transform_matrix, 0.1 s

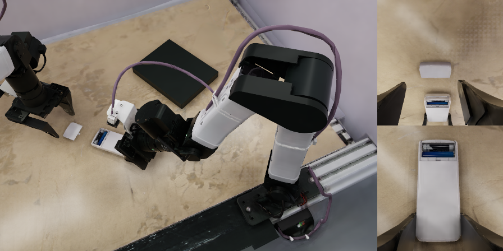R 264 -32 21, 59 59 -55, 72 -70 1, 54. L 396 112 47, -1 3 -100, 72 -69 -3, 73. Camera -133 -23 731, 48 -20 -86, -41 -91 -1
right matrix: 0.374 0.718 0.587 0.264 0.404 -0.696 0.594 -0.032 0.835 0.015 -0.550 0.021; gripper: 0.054
left matrix: 0.693 0.721 -0.013 0.396 0.721 -0.692 0.031 0.112 0.013 -0.031 -0.999 0.047; gripper: 0.073

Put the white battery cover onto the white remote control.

right matrix: 0.373 0.719 0.586 0.263 0.403 -0.694 0.596 -0.032 0.836 0.014 -0.549 0.021; gripper: 0.013
left matrix: 0.690 0.724 0.033 0.400 0.721 -0.690 0.059 0.113 0.065 -0.017 -0.998 0.034; gripper: 0.074
